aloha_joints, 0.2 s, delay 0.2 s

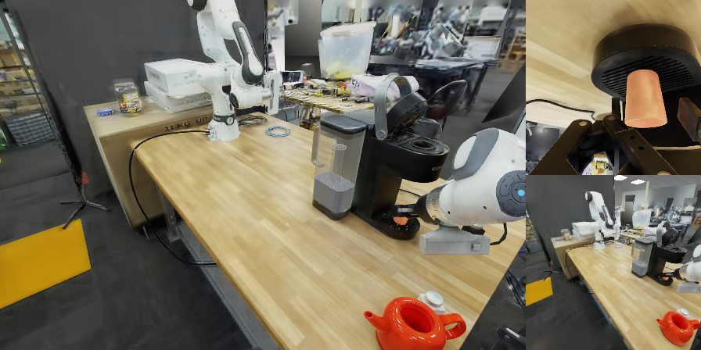R joints -20 25 30 -144 -127 135 153, 499 38 76, 63 -35 -69, 47 88 -1, 57. Camera 165 645 536, 78 -37 -50, -44 -90 -2
[-0.345, 0.438, 0.527, -2.520, -2.217, 2.353, 2.663, 0.65]

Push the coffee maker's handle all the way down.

[-0.354, -0.164, 0.642, -2.769, -1.765, 2.684, 2.434, 0.64]
